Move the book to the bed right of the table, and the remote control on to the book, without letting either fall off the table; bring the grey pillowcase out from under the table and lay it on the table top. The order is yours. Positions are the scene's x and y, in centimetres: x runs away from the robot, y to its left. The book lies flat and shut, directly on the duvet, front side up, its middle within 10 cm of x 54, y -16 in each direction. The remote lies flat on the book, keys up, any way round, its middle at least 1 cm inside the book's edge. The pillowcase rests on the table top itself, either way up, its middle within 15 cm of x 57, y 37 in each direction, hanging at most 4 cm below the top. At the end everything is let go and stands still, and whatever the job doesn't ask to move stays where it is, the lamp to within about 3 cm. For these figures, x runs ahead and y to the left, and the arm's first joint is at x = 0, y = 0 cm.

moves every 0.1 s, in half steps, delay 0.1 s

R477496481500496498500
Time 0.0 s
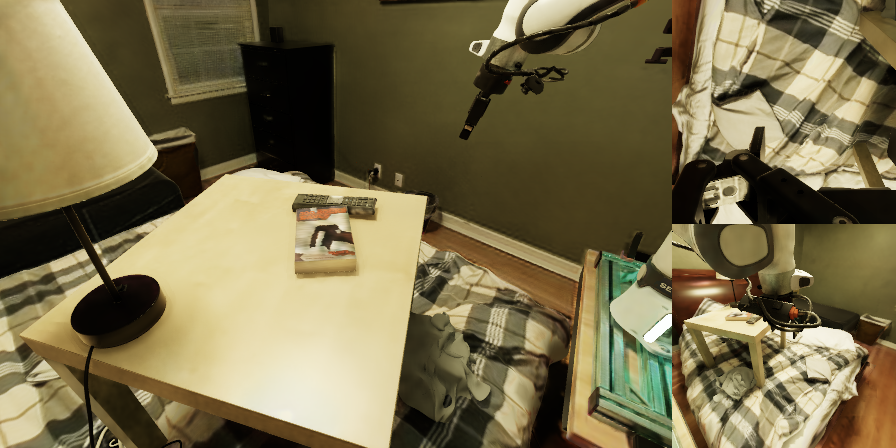C535 R580579454474596508456496410087e671481362

R456494460500492496500
R438492447500490494500
R428490439498488494500
R428488437498488492500
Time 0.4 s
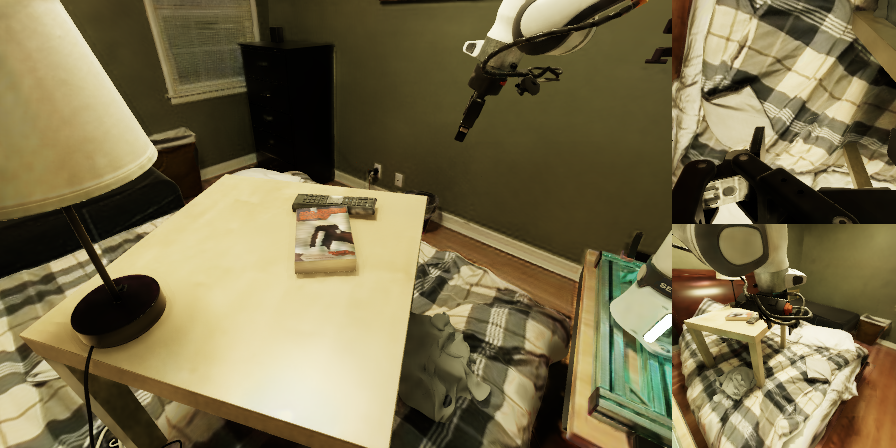C535 R574578449475596508461497408087e670481362

R432486443498490492500
R430484445498490490500
R428484445498490490500
R430484449498490490500
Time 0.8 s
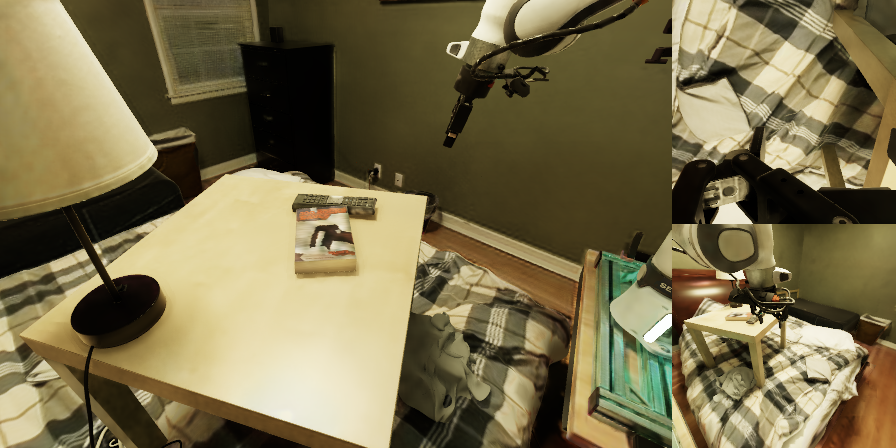C535 R562577438477597506468498405087e667480363

R428484449498490490500
R428484449498490490500
R430486449500492490500
R428486447500492488500
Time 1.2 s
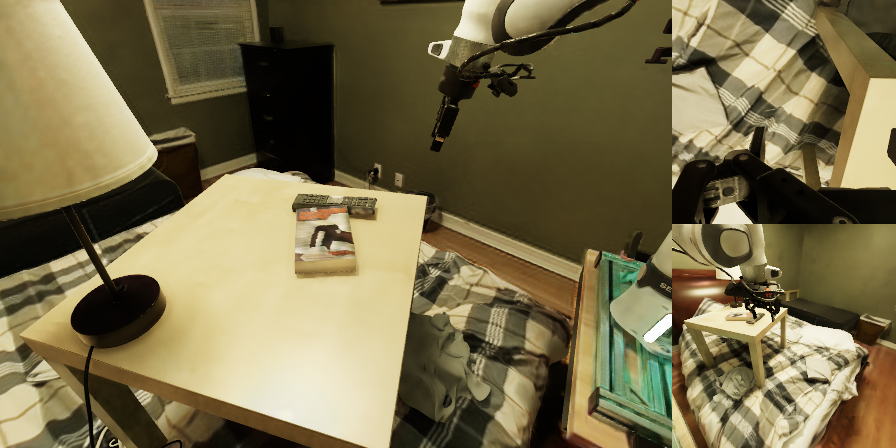C535 R551575429479598504475498403087e663480364

R426486447500490488500
R428484451500490488500
R426484451500490488500
R426484451500490488500
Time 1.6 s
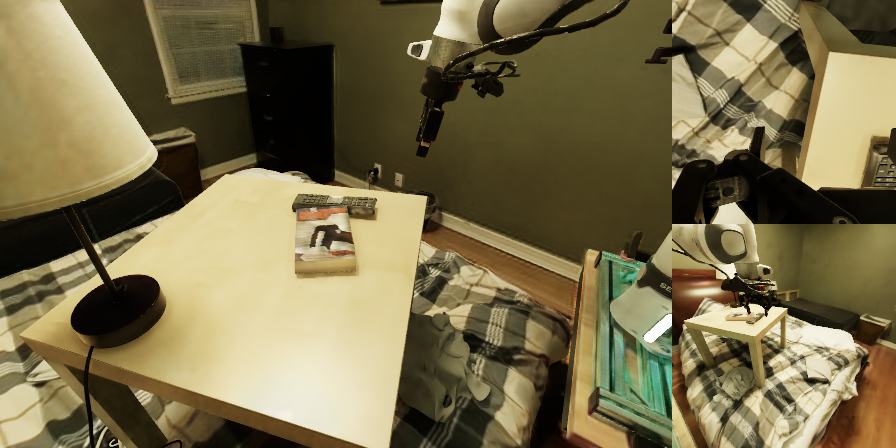C535 R541574419482598502481499402087e657480365

R428486453500490488500
R426486451500490488500
R424486451500490488500
R426486453502492490500
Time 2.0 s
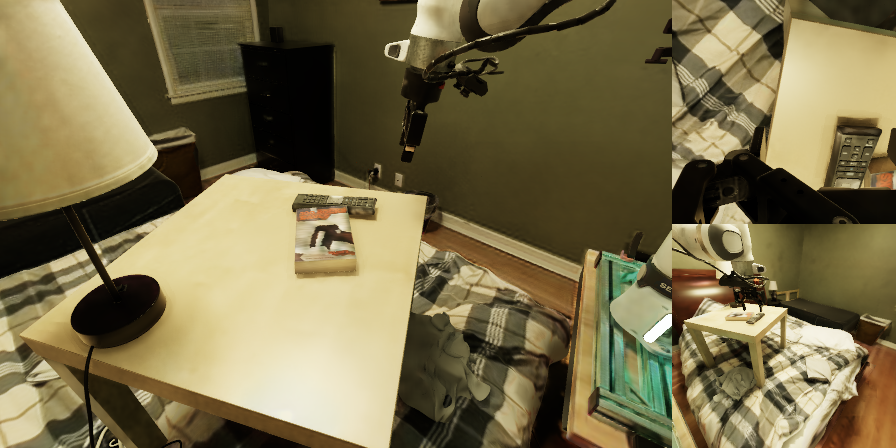C535 R530573410485599501488499401087e650481366

R424484451502490490500
R422484449502490488500
R424484451502490488500
R422484451502490488500
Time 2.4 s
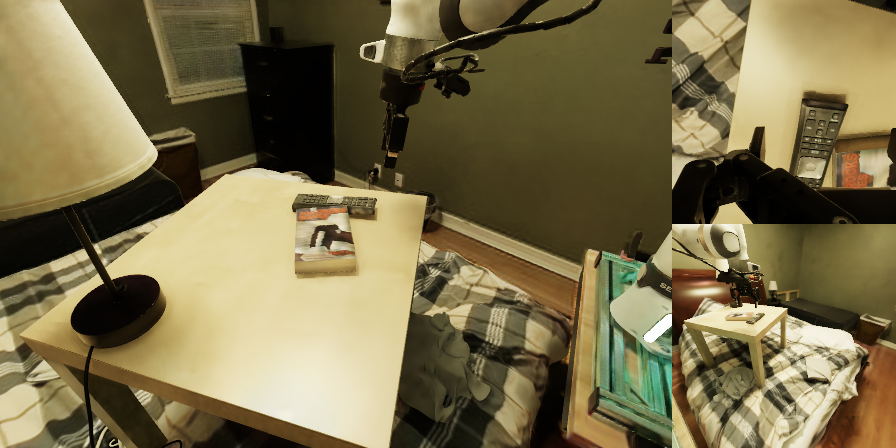C535 R520571400488599500495500400087e642482367

R420486451502490490500
R422486453502492490500
R420486451502492490500
R418484451502492488500
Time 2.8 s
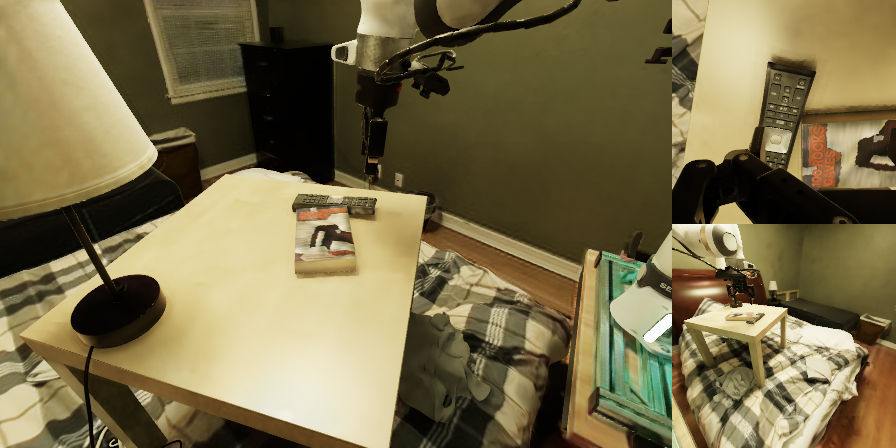C535 R510570392491600500501500400087e633485368

R420484451502490488500
R418484451502490490500
R418486451502490490500
R422486455502492490500
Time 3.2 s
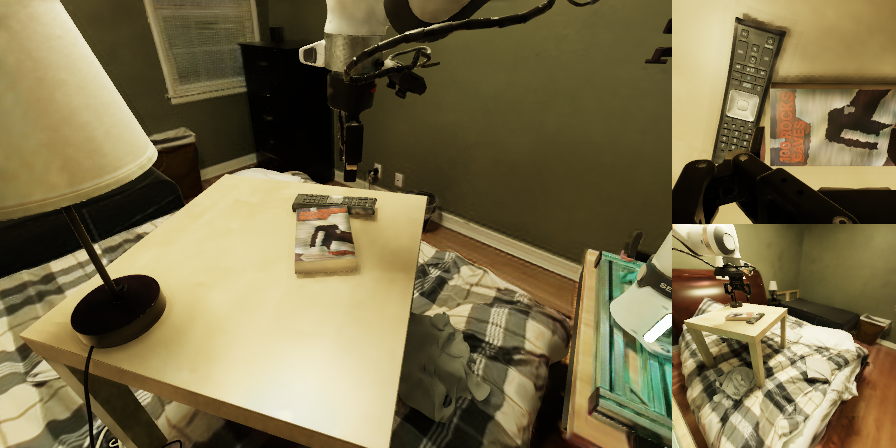C535 R499568382494600499508500400087e623489368

R439488470502496492500
R445490476502496492500
R453490482502498494500
R457488482502498494500
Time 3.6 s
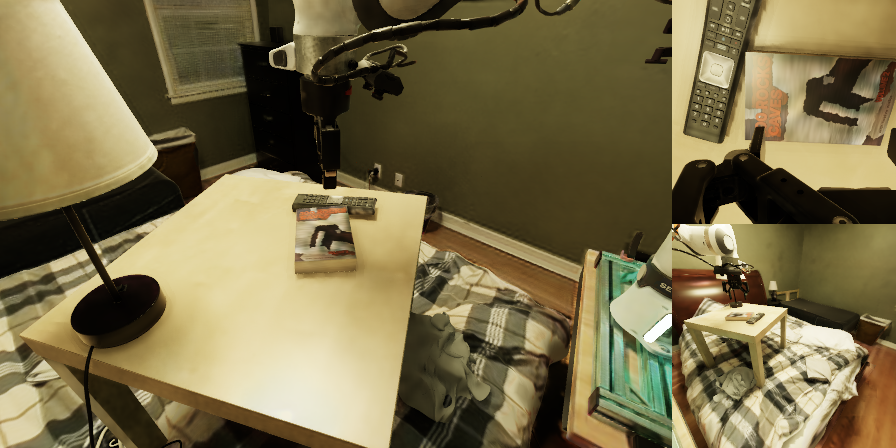C535 R492568377497600499512499401087e614494368

R463488482502498494500
R469488487502498494500
R472490489
R476490493
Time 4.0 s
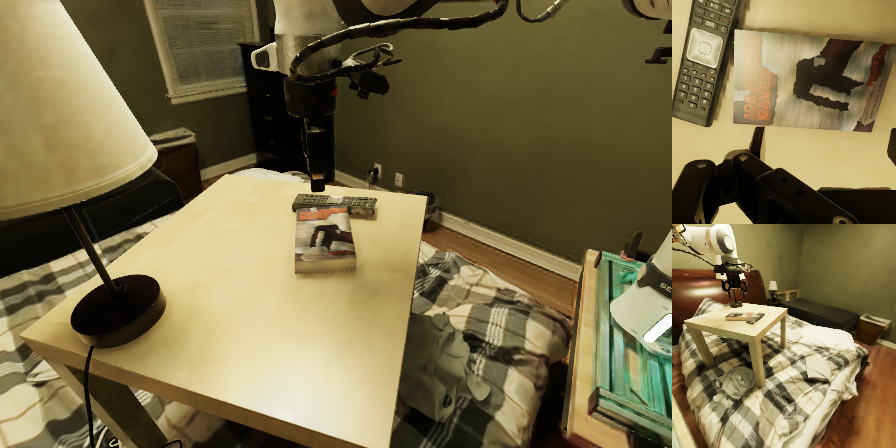C535 R487567373498600498515499401087e609498368

R478492493504500496500
R478492493
R480492493
R486492495
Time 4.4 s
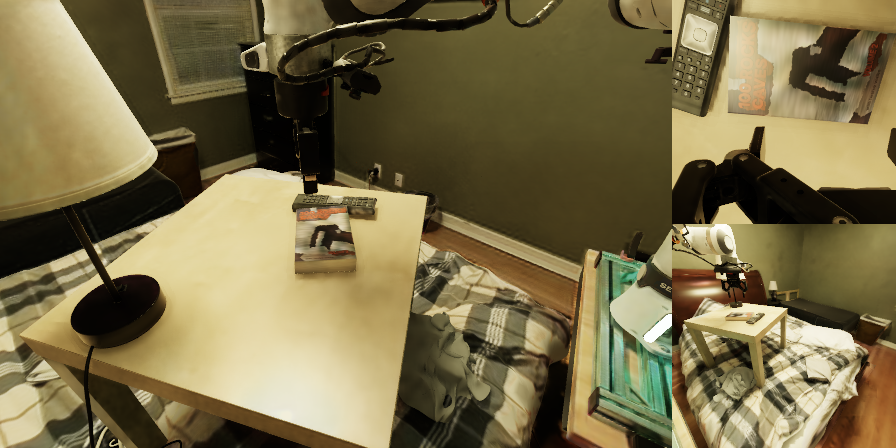C535 R485567372499600499516499401087e606500368

R492492500
R496492504
R498492504
R498492504
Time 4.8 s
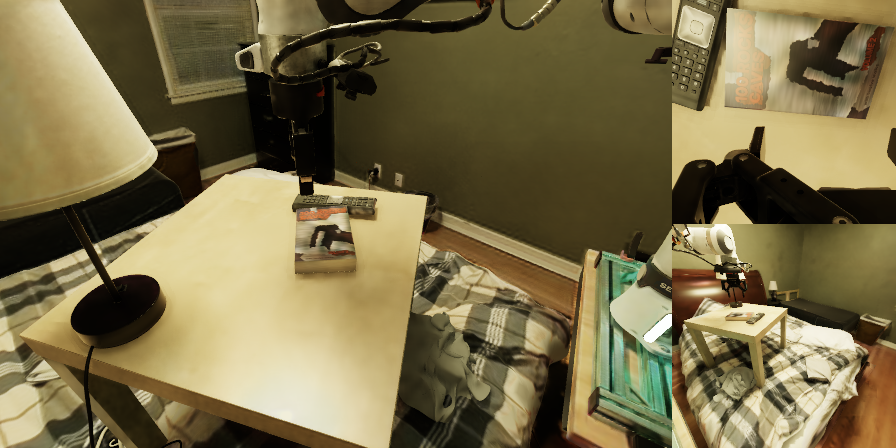C535 R484566371499600499516499401087e605501367

R498494504
R498496502
hold
hold
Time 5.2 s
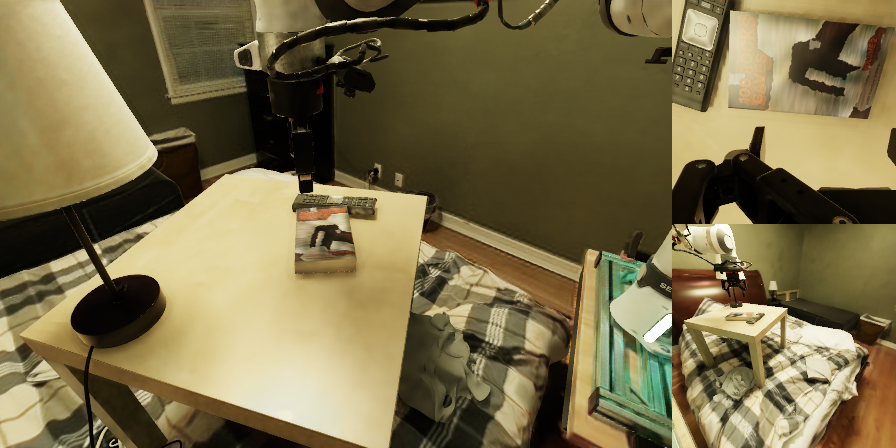C535 R484566372500600500515500401087e604502367

hold
hold
hold
hold
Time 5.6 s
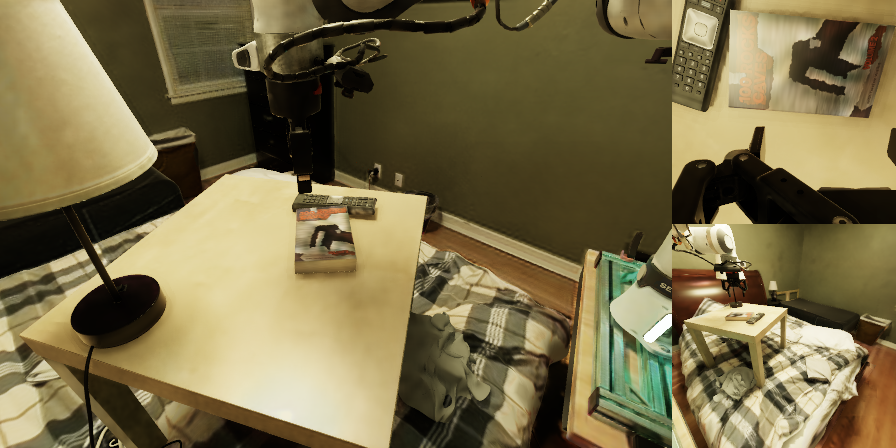C535 R483566372500600500514500401087e603503367

R484522501
R466546503500504500500
R450566502500506500500
R438582504500510500500
R430588503500510502500
R428584505500510504500
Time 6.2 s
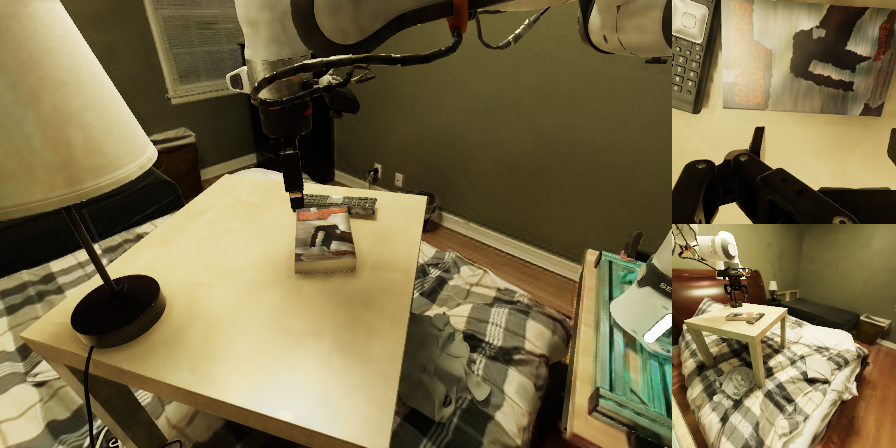C535 R478576372503600500511499401087e597509368

R438588506500508506500
R450590506502504506500
R462588506502502506500
R488578508502506506500
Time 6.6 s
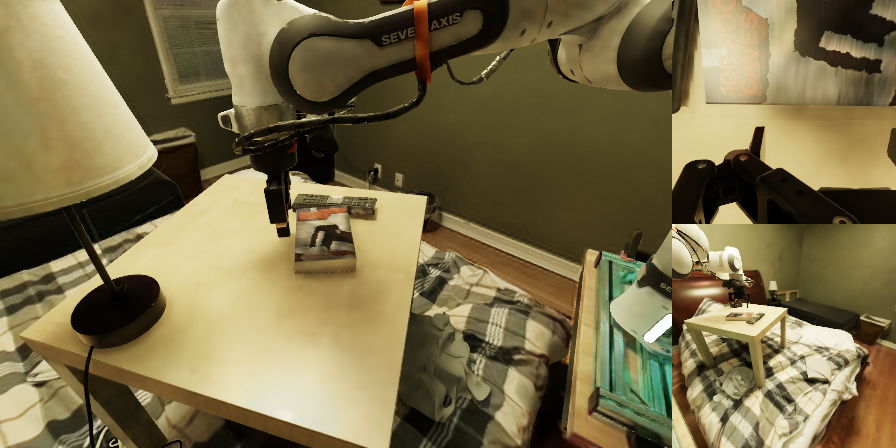C535 R472590372503600499508499400087e591517368

R508568510502510506500
R537542514502516506500
R559520516502522504500
R581500519502530504500
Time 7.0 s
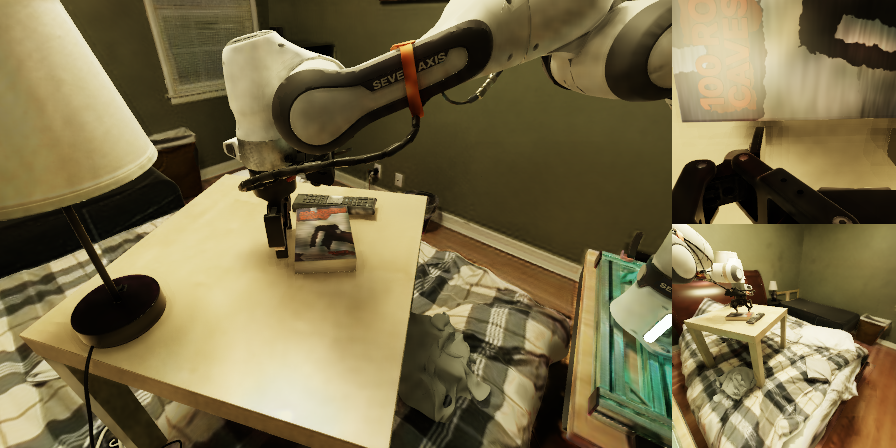C535 R472600373502600500501500400087e592517368

R593488518500536504500
R602486514500542504500
R608490510498544502500
R610494504496546502500
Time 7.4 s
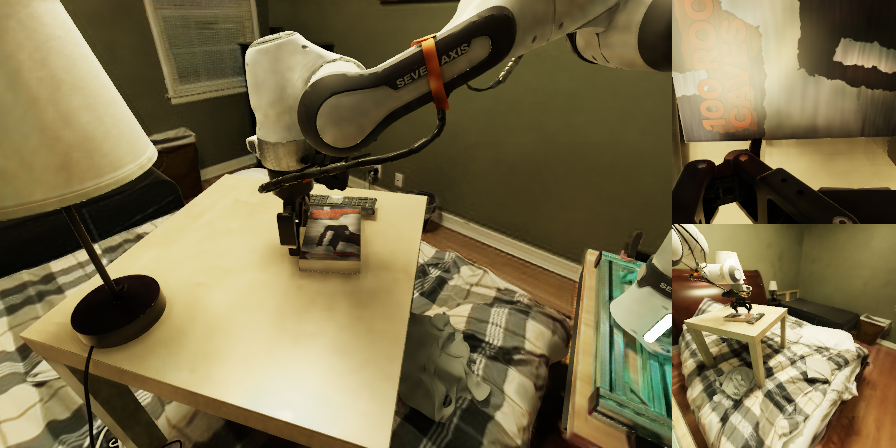C535 R481599375501600502483502401087e598508368

R610496498496546504500
R608498494496546504500
R609498488496548504500
R607498482496548504500
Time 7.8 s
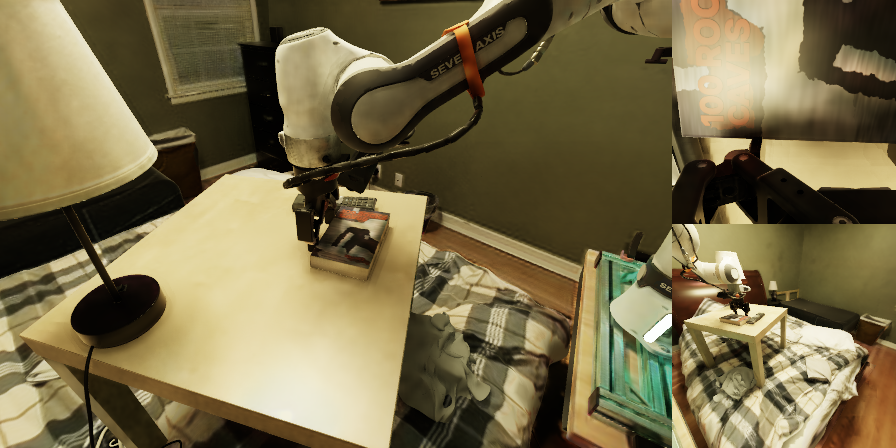C535 R492599375502600502462503407087e606500367

R607498480496548504500
R601498478496544506500
R591498478496540506500
R581498479496534506500
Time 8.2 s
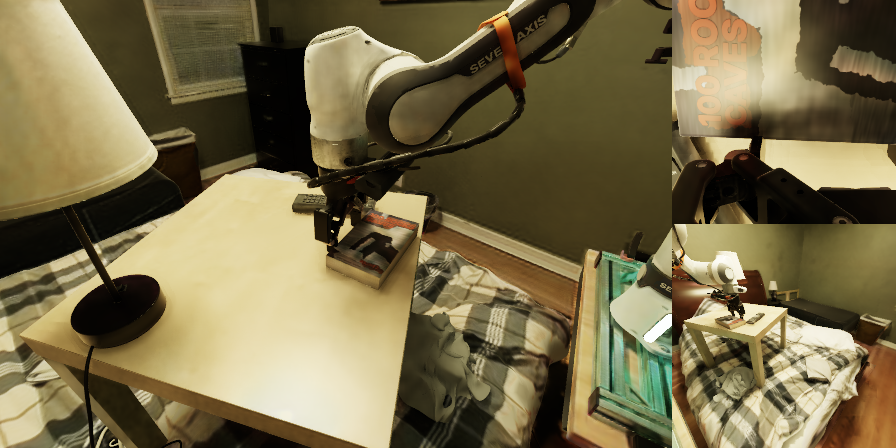C535 R503599373502600502444503417087e614494365

R563498484496524506500
R555498486494520506500
R549500488494520506500
R545500488494518506500
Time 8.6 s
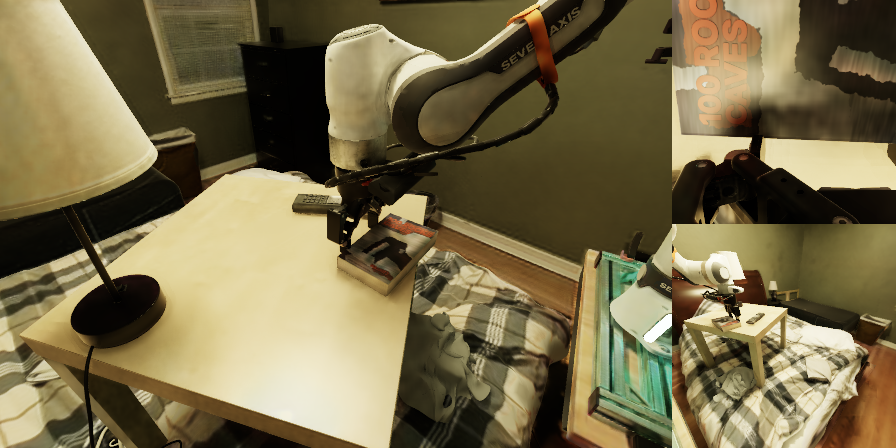C535 R508598371502600502436503424087e619491364

R543502486496518504500
R543500486496516504500
R543500486496516506500
R539500488496514506500
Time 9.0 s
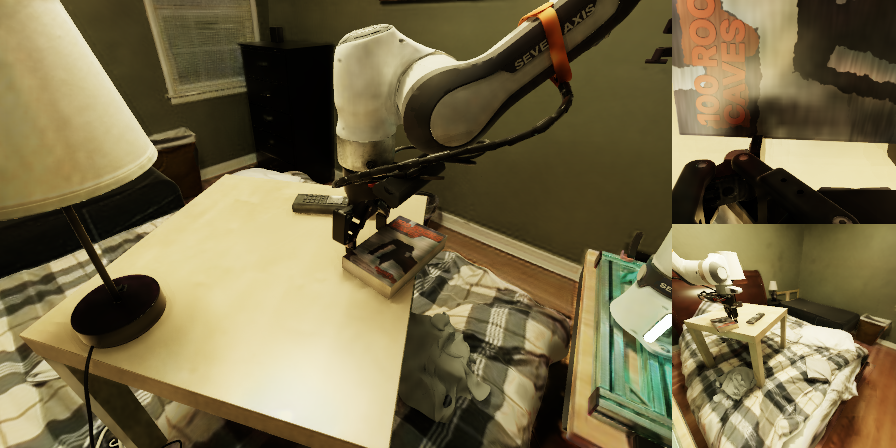C535 R511599369502600502431503428087e621490364

R534500491496512506500
R530500493494508504500
R526500497494506504500
R522502497494504504500
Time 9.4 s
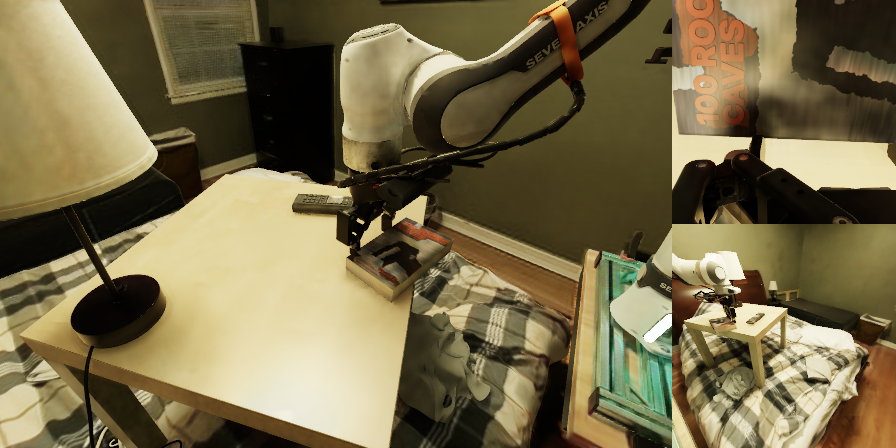C535 R512598368502600502428503430087e623489364

R522502497496504504500
R522500497496504506500
R522500497496504504500
R520502497
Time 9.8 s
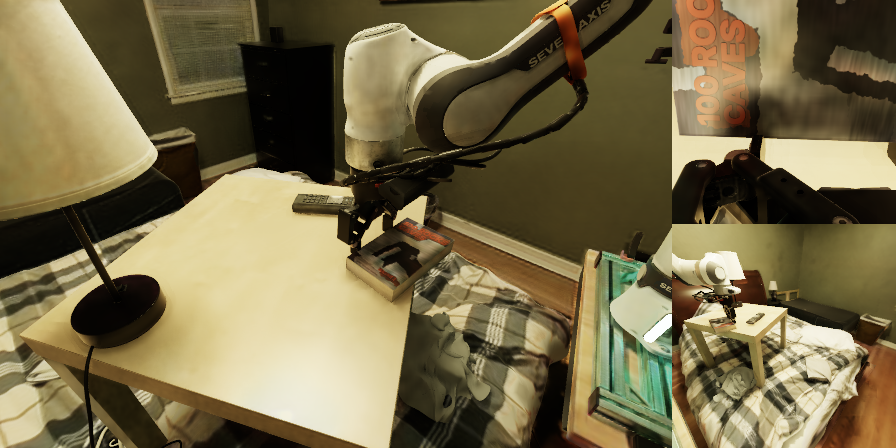C535 R513598368500600501427501431087e624488363

R514504497
R506504498
R500504498
R496504500
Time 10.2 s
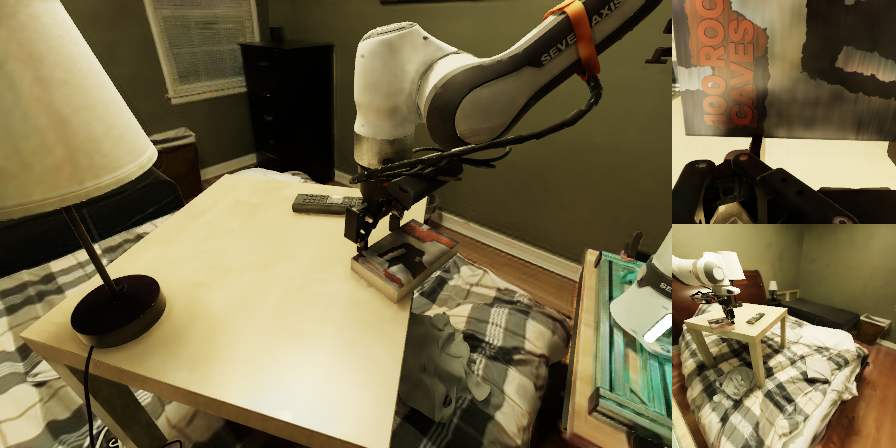C535 R516598368500600500427500432087e627487363

R496502500
R494502502
R494502502
R494502502
R494502502
R494502502
R494502502
R494502502
R494502502
R494500502
R496500502
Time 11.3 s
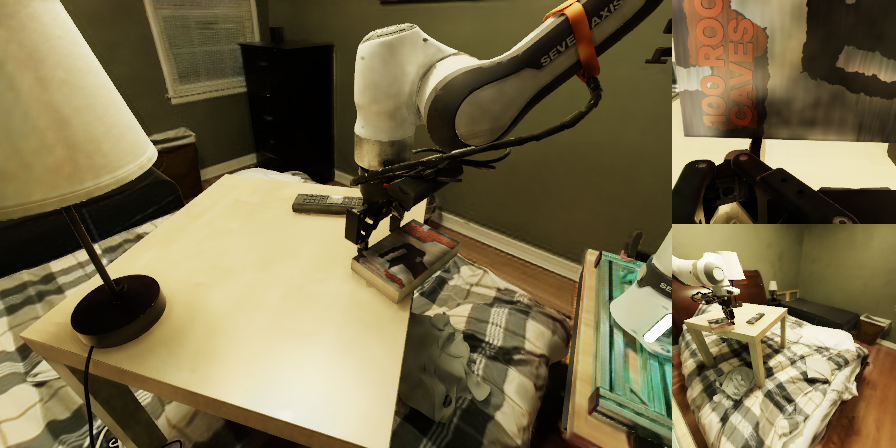C535 R516599368500600500427500432087e626487363

R496498502
hold
hold
hold
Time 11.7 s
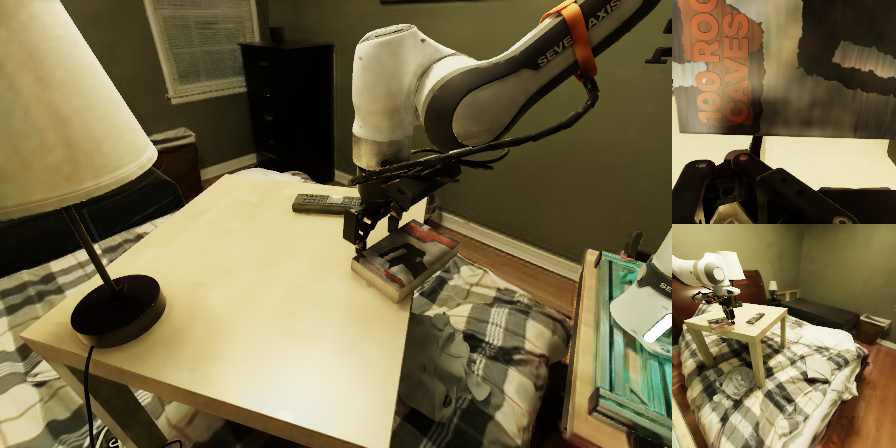C535 R515599368500600500427500432087e626487363

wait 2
R498474508498498502500
R491450516496500504500
R499428516485500515500
R512414510475500525500
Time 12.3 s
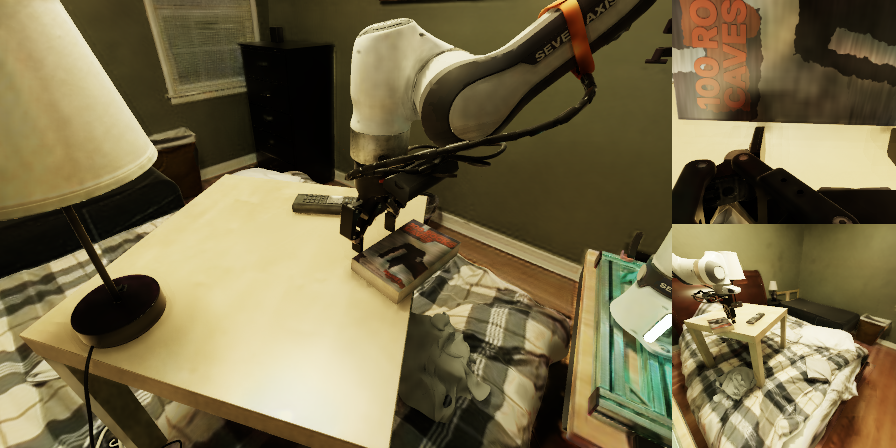C535 R512595369497600498427497432087e628486364

R532412507467500533500
R546414508464500539500
R566434507464500541500
R578450505466502543500
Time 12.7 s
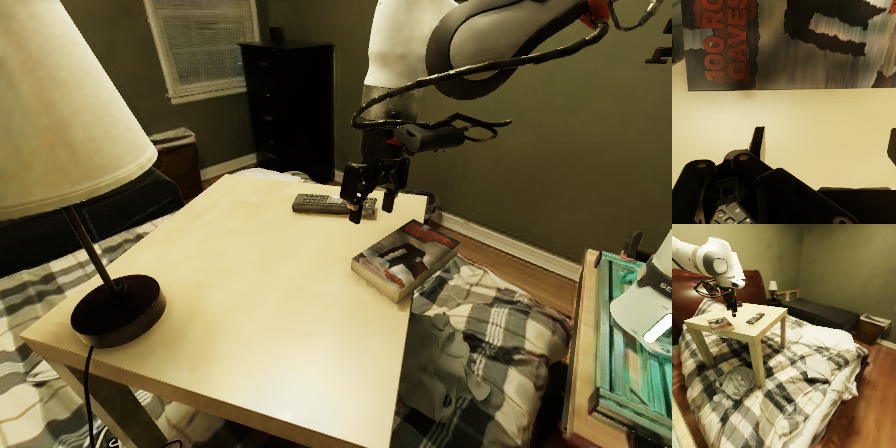C535 R513582371481596479430472434087e638483365

R590470506466502543500
R598482506468502541500
R606492508468504541500
R610498508468504541500
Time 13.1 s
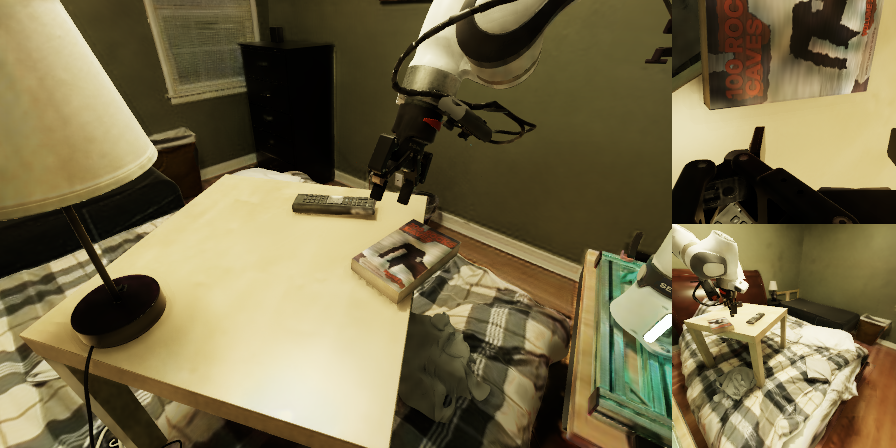C535 R522578372462584462438446442087e652481365

R610500506466504541500
R610500502466504543500
R606500498466502541500
R604500492464500541500
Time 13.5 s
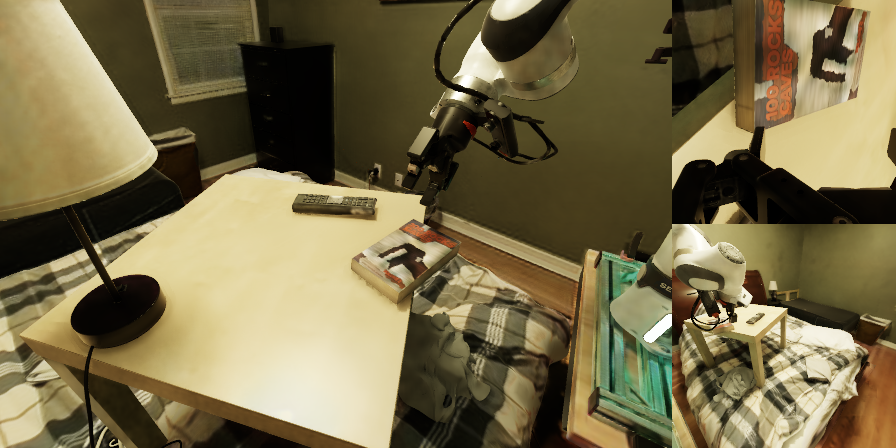C535 R534579376446567449451426455087e665481367

R595502488462500541500
R585504485462500543500
R571518483462500543500
R561528480462500541500
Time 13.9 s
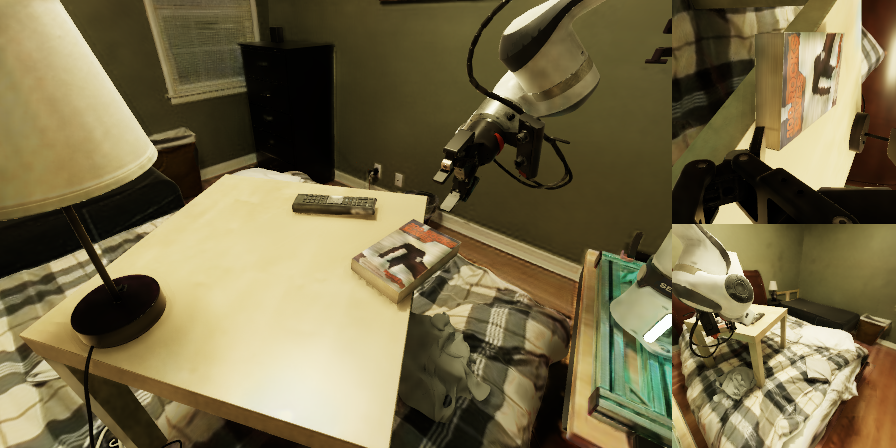C535 R545580377434544439468410470087e671482370

R541544480464500539500
R523554481469500533500
R509560484473500525500
R501562486479498517500
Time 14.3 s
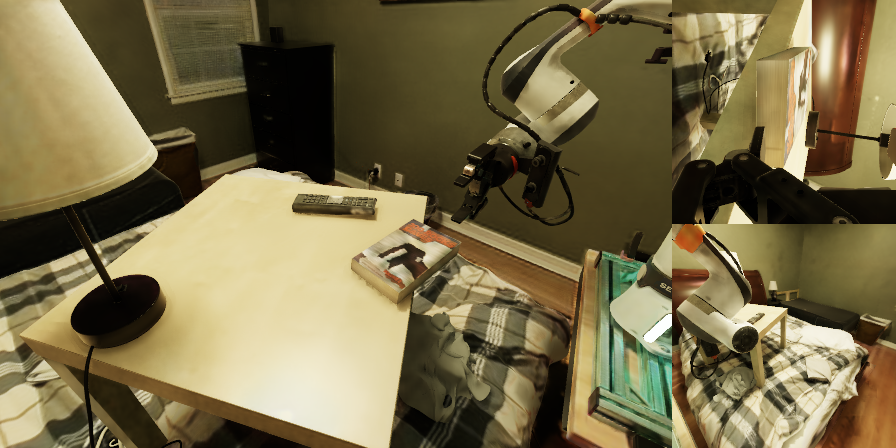C535 R550583375427518434488402487087e664482374

R497556486484498511500
R494548490486496509500
R494538492488496508500
R496534494490498508500
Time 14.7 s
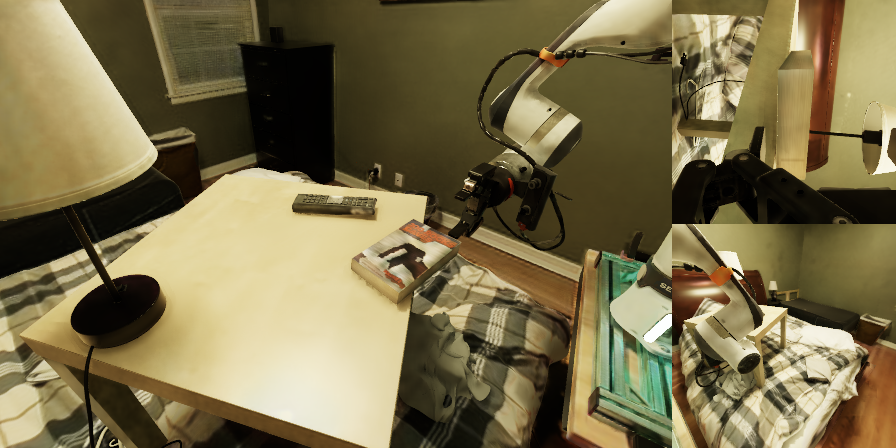C535 R550589374426507433496400494087e648483376

R498532494490498506500
R498530494488498506500
R500524494490498504500
R502518496492500502500
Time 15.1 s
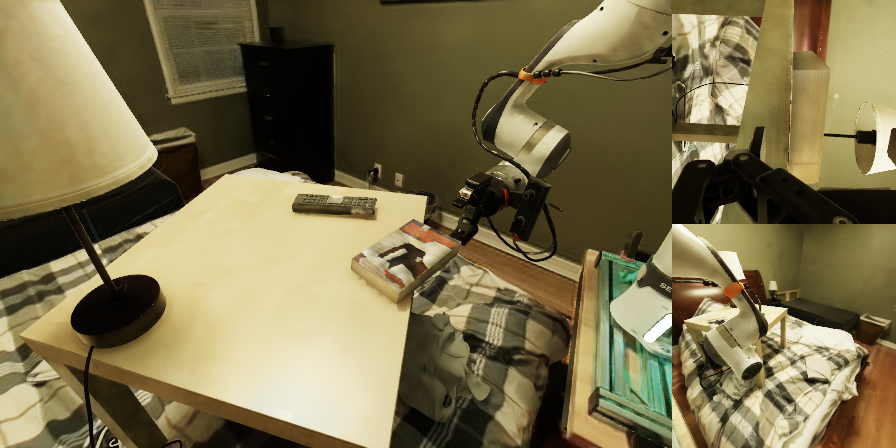C535 R549593373427502432500400497087e637485377

R504512496494500500500
R506506496
R506500496
R506500496
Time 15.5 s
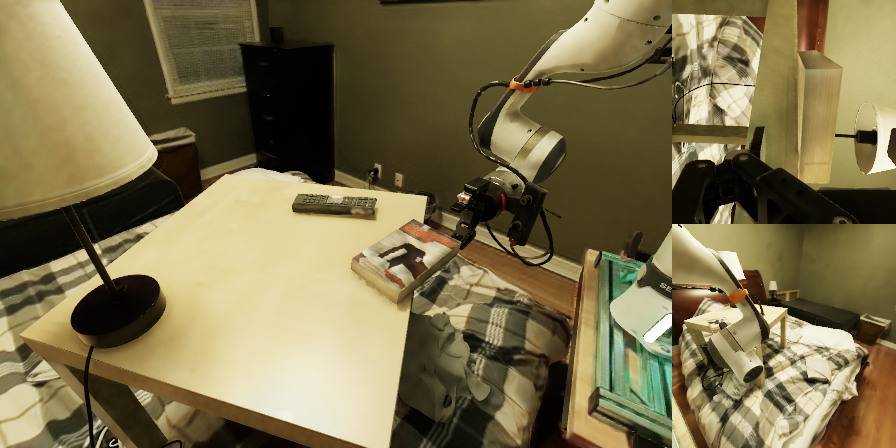C535 R548594373427501432500400498087e633486377

R506500496
R504500494
R504502492
R504500492
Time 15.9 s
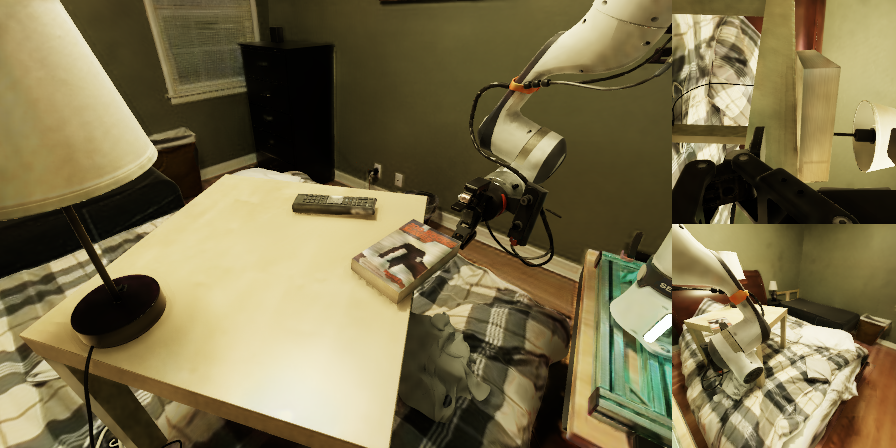C535 R549594373427500432501400499087e633487378

R502500494
hold
hold
hold
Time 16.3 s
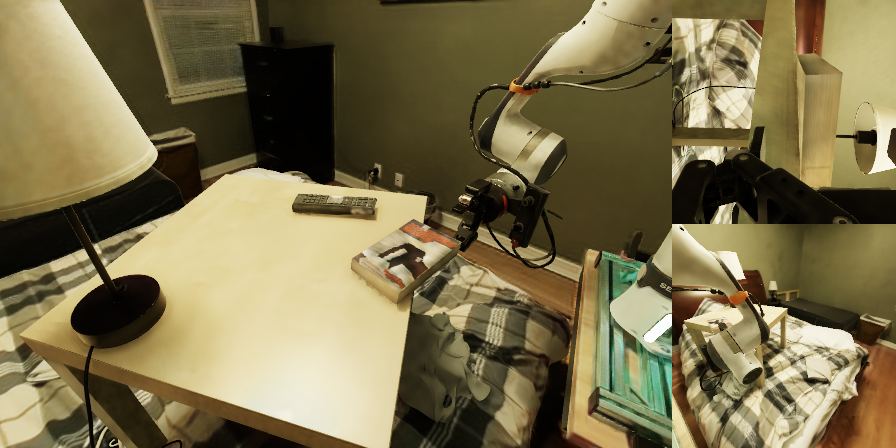C535 R549595373427500432500400500087e632487378

hold
hold
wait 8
R484496487
R471498479
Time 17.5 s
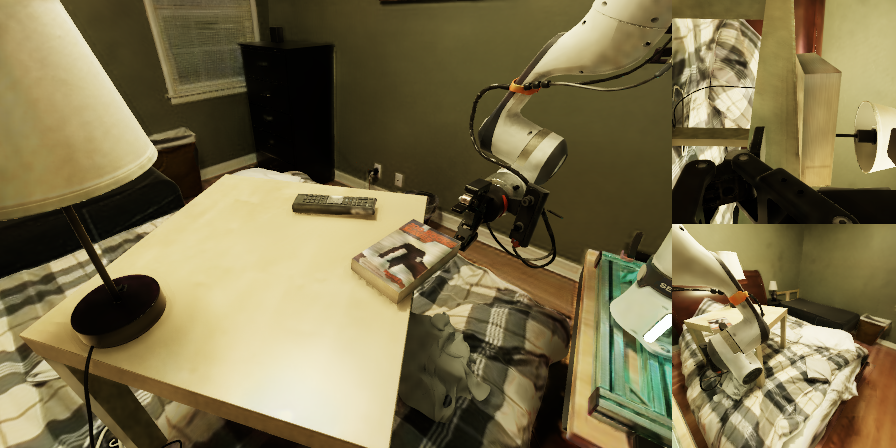C535 R549594373426500432500400500087e632487377

R463500471
R463504471
R469508475
R473512481504498496500
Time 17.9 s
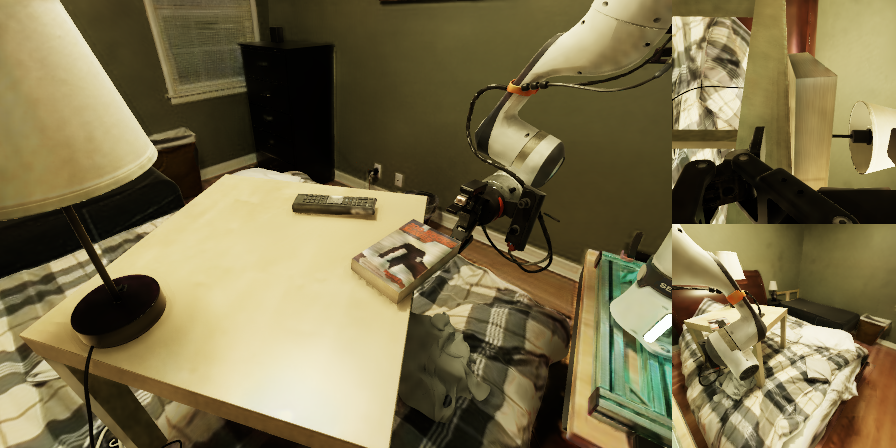C535 R544592368426497433502400502087e632487376

R476514487504498496500
R476514489506500494500
R476516489506500494500
R476516487506498494500
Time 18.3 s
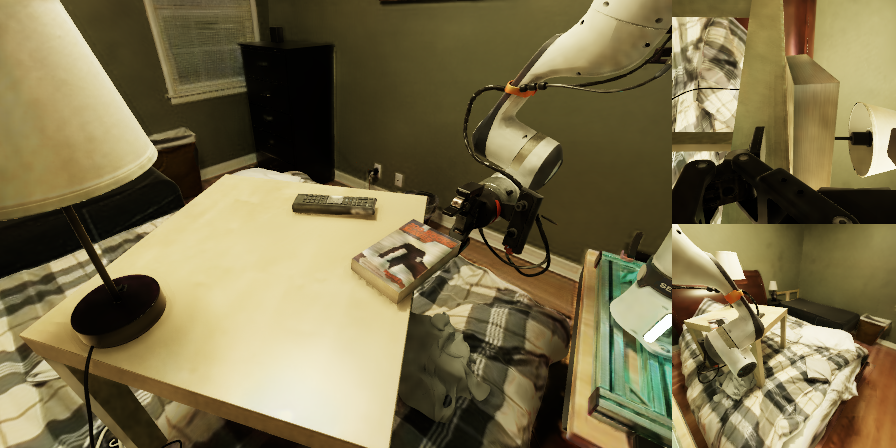C535 R542592366426497433502400502087e631487376

R478514487506498496500
R482514491506498496460
R486516495506498496460
R490516498506498494460
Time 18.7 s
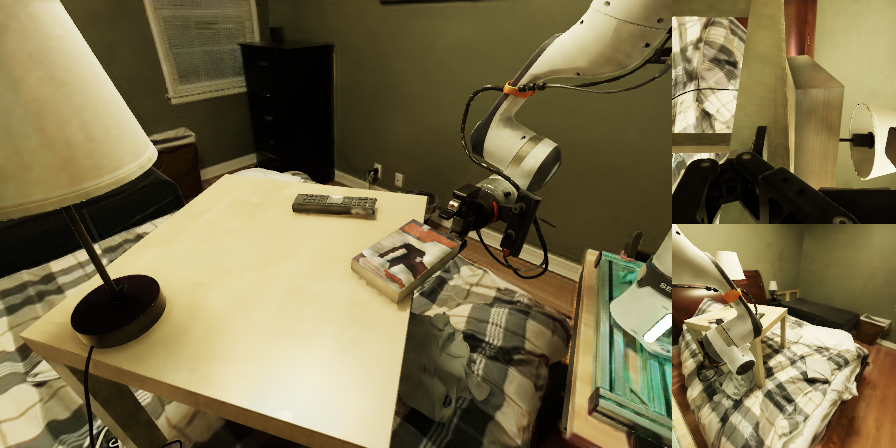C535 R540592365426497433502400502074e631487375

R490516500506498494460
R490516500506498494460
R490516500506498496460
R492512498504498496460
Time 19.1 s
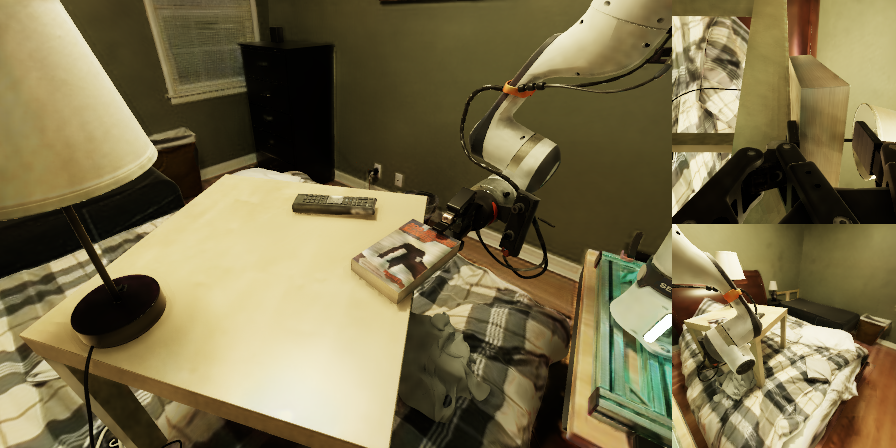C535 R540593365426499432501400501034e631487375

R494508498502498498465
R496506500500500498470
R500506502500500498470
R500508502500500500470
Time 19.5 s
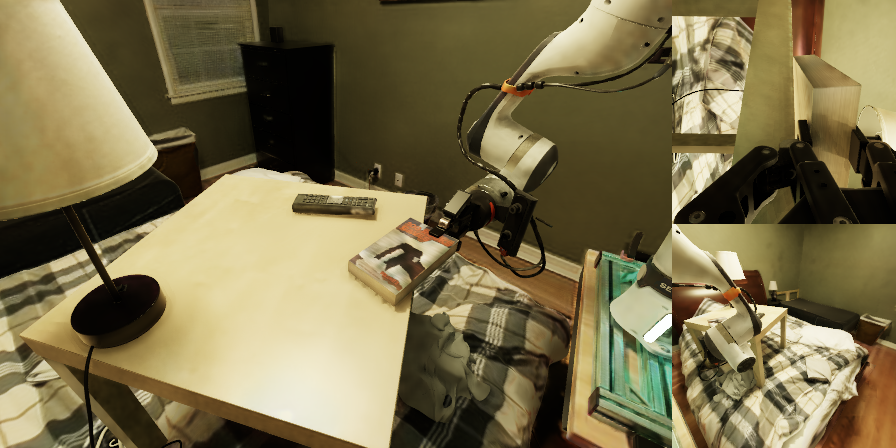C535 R539593365427500432500400500030e630487374

R502508502
R502506502
R502506502
R502506502
R502506502
R502506502
R502506502
R502504502
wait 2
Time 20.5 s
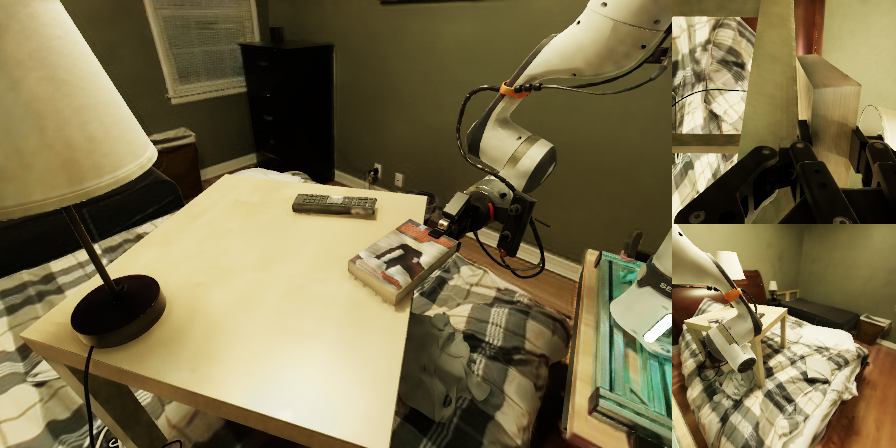C535 R539594365427500432500400501030e629487374

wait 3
R510466508
R517436515
R530424539
R542414558500502500490
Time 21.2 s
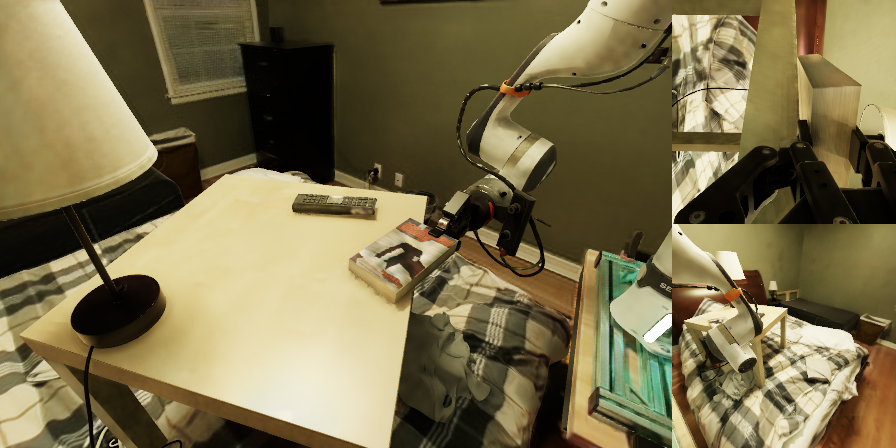C535 R540593367427502432499400499030e632486375

R542416558
R545430566
R547446566496502502490
R547460568
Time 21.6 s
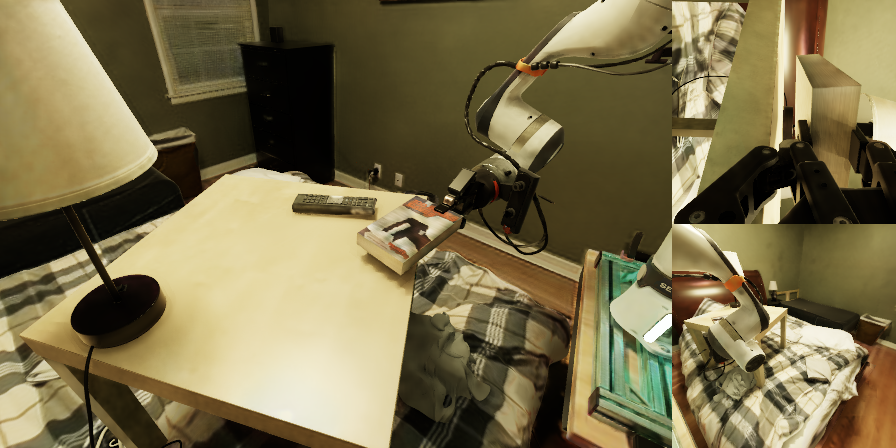C535 R545588378425503434498400497030e640484377

R545464574496502502490
R543460578494500504490
R541462576494498504490
R541466578494498502490
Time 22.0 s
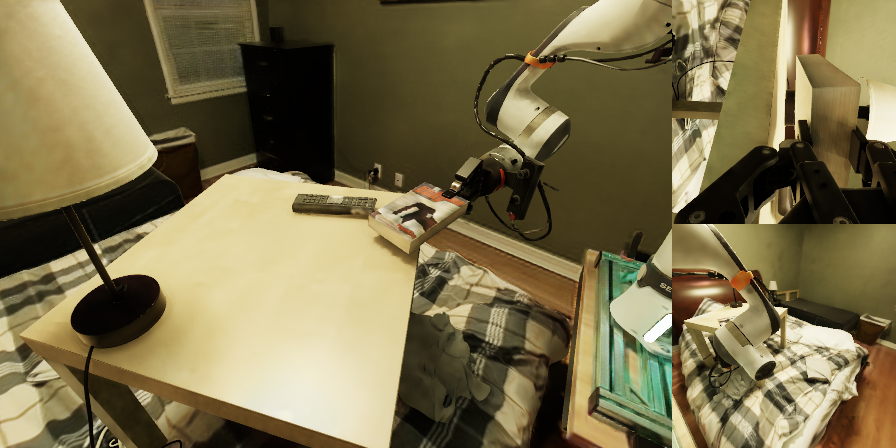C535 R551587389423504436498400496030e643484379

R541472580494496502490
R539474578494496502490
R541474580494496502490
R541476582494496500490
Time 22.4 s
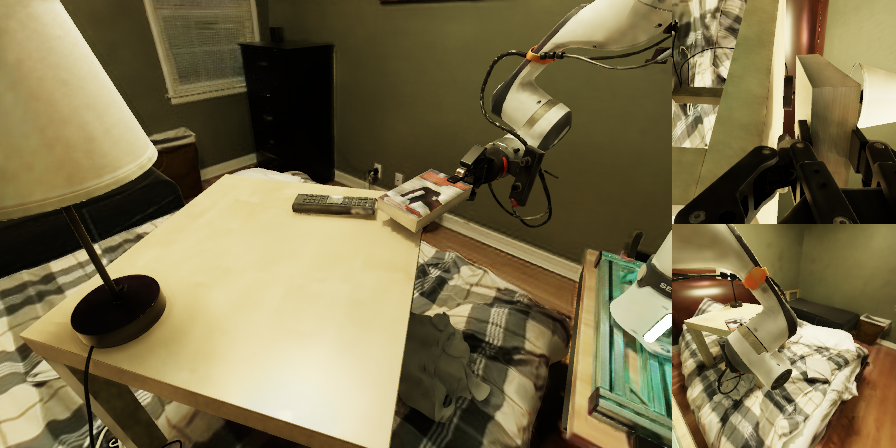C535 R557586402422504438498400496030e641485383

R539476578494496500490
R541476580494496500490
R541476582494496502490
R541476580494494502490
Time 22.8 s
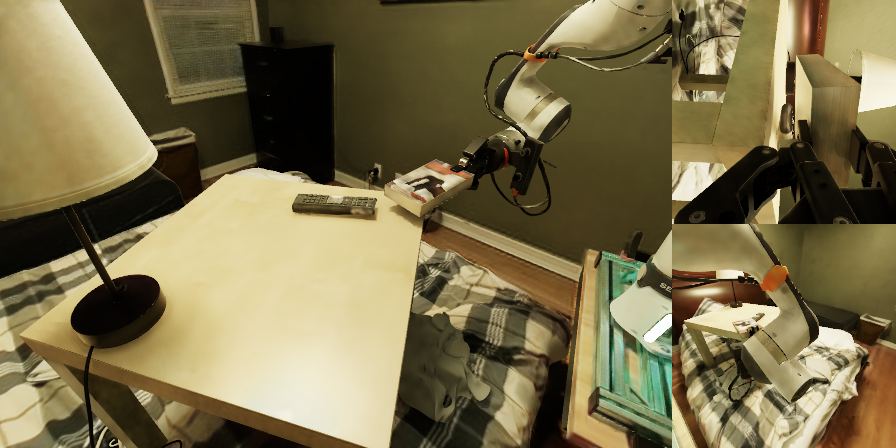C535 R563586416421504439498400496030e637488388

R541476582494494502490
R543478584494494500490
R541478580494494500490
R541480582494496500490
